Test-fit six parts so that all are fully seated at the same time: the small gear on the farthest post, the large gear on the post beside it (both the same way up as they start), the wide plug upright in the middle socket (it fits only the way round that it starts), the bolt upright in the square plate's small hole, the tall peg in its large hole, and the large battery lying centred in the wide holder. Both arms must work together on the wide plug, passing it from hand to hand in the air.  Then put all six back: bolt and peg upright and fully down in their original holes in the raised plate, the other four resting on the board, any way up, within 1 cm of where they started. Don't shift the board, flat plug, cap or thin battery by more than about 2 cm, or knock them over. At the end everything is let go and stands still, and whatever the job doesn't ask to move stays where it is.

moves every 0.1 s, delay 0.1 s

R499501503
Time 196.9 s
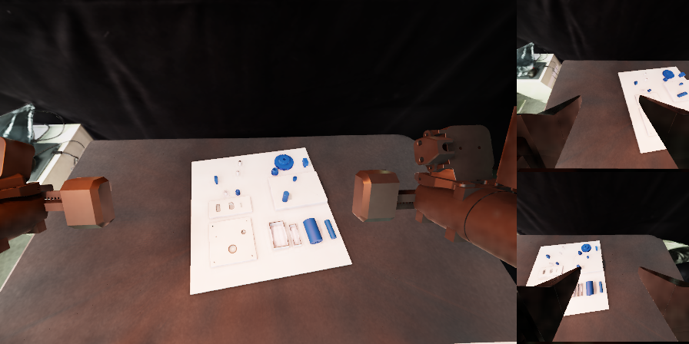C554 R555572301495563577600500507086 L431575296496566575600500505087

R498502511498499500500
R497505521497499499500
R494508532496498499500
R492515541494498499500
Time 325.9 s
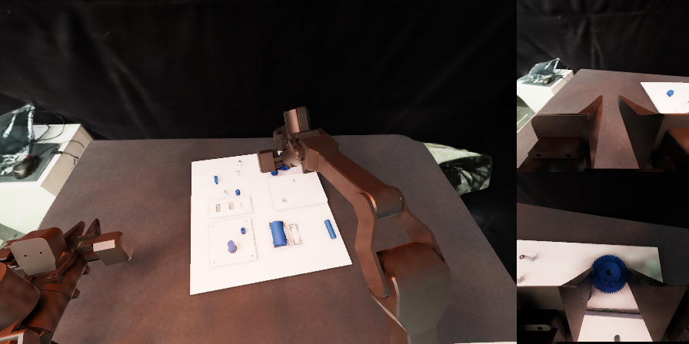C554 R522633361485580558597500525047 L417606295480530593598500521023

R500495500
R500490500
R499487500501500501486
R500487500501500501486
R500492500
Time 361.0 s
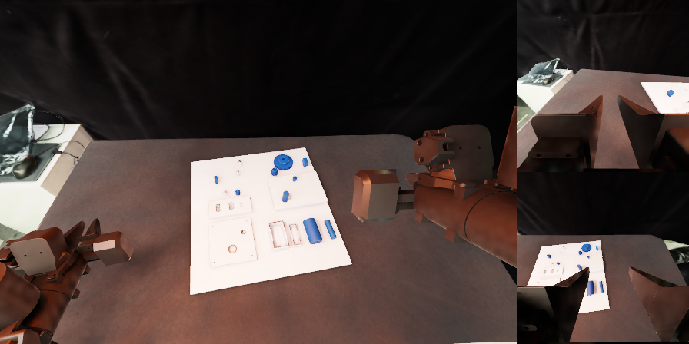C554 R554572301494563577600500507060 L417606295480530593598500521023

hold
hold
hold
hold
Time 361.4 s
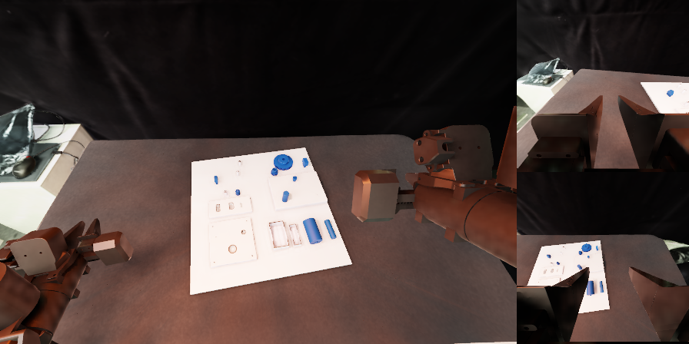C554 R554572301494563577600500507060 L417606295480530593598500521023

hold
hold
hold
hold
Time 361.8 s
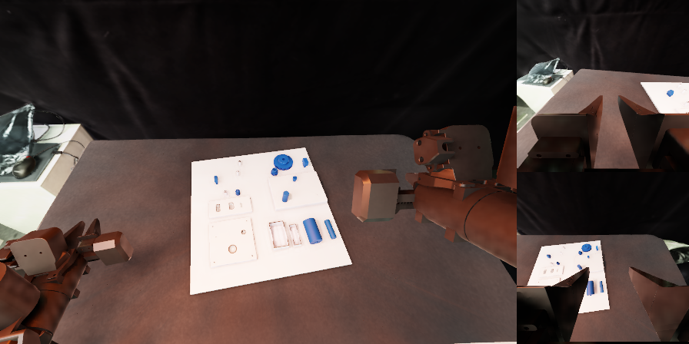C554 R554572301494563577600501507060 L417606295480530593598500521023

hold
hold
hold
hold
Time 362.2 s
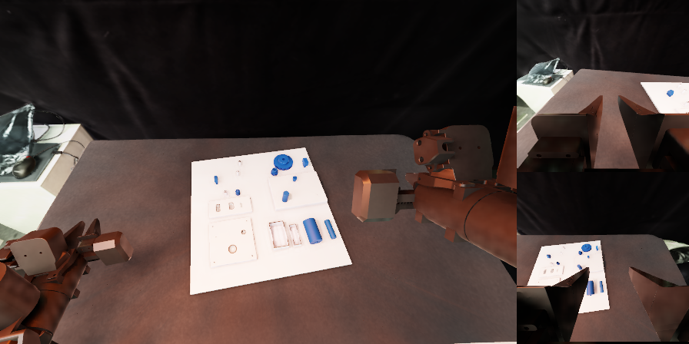C554 R554572301494563577600501507060 L417606295480530593598500521023

done
